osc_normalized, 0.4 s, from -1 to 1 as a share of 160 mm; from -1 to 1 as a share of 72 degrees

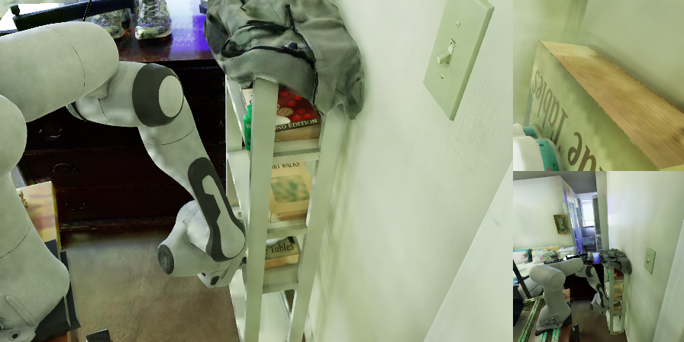R 470 202 -352, 82 21 -53, -51 -15 -85, 59. Camera 174 -517 622, 30 69 -66, 92 -40 0

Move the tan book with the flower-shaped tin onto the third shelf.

[-0.286, -0.053, 0.085, 0.002, -0.003, -0.008, -0.52]
